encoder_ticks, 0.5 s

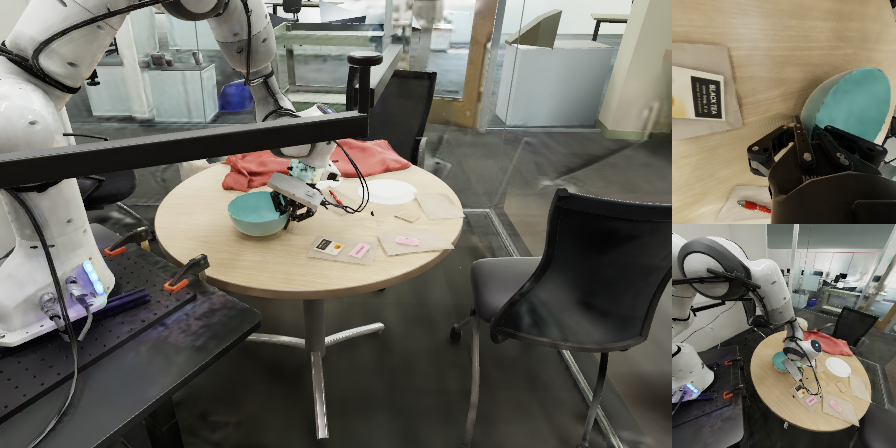R joints -24 41 11 -116 20 144 -53, 523 -61 24, -12 35 -93, -31 87 37, 8. Camera -281 -802 632, 71 51 -49, 58 -82 0
1777,2515,2171,725,2274,3687,1448,8

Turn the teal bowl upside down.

1959,2369,2036,588,2133,3827,1641,0
